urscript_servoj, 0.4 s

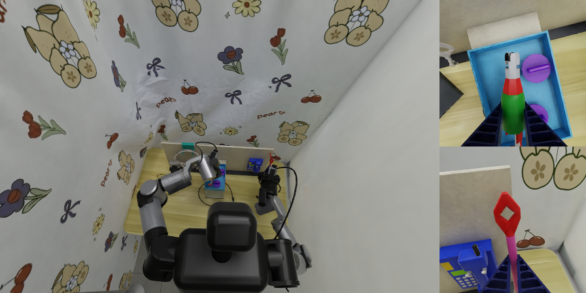R joints -10 -30 15 -122 18 57 -39, 510 -287 232, 94 -18 -28, -19 -98 -3, 9. L joints -75 40 -53 -94 60 86 38, 468 46 211, 36 -13 -93, -27 -96 4, 26. Camera -82 22 1413, 52 -1 -85, 2 -100 2
servoj([-0.1666, -0.5291, 0.2535, -2.1378, 0.3074, 0.9876, -0.6881]) # right
rq_move(232) # right
servoj([-1.3066, 0.6991, -0.9197, -1.6490, 1.0493, 1.5037, 0.6693]) # left
rq_move(191) # left

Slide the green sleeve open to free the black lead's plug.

servoj([-0.1666, -0.5276, 0.2546, -2.1368, 0.3092, 0.9863, -0.6881]) # right
rq_move(255) # right
servoj([-1.2740, 0.6939, -0.9391, -1.6265, 1.0189, 1.4647, 0.6767]) # left
rq_move(255) # left
